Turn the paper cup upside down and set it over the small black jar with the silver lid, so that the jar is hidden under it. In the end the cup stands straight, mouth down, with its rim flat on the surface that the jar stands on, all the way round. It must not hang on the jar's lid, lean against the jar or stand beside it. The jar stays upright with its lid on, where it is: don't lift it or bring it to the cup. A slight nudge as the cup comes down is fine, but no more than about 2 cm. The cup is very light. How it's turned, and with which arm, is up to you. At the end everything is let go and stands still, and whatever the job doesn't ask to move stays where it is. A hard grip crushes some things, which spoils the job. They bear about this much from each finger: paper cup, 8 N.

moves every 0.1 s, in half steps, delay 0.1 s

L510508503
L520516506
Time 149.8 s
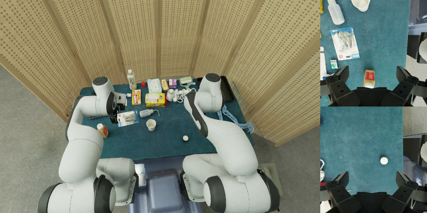C558 R558730379499600500500500400085e560646261 L431731374502600498506498400085e436646257

L541532512500498500500
L553542517502496500500
L547538516
L545538514
L547538516500498500500
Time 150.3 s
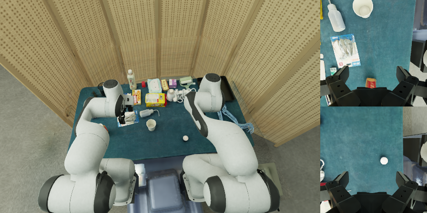C558 R558730379499600500500500400085e560646261 L441739377501600499507499400085e436644262

L558548520
L539534514
L535532511500496500500
L541534514
L561550518
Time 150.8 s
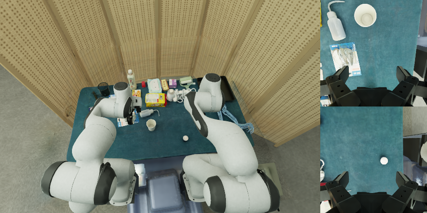C558 R558730379499600500500500400085e560646261 L450747380501600499509498400085e436641270

L543536514
L535528513502498500500
L543532514
L561550518500498500500
L543538514
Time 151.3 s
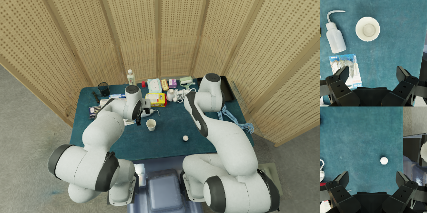C558 R558730379499600500500500400085e560646261 L461756383501600499510499400085e438638280

L533530517500496498500
L537532513
L549544515
L541536514
L523524512502498502500
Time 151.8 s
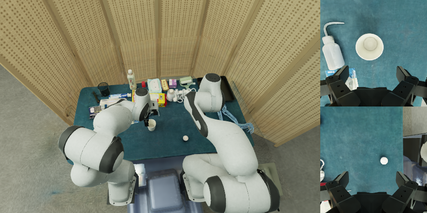C558 R558730379499600500500500400085e560646261 L474768386502600499511499401085e441638296

L518522506
L518524506
L513518507
L509512507
L510512505
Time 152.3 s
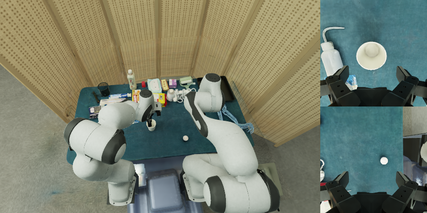C558 R558730379499600500500500400085e560646261 L478773388501600499512499401085e442638303

L508510503500498500500
L504512504
L502512502
L502514502502498500500
L502508502
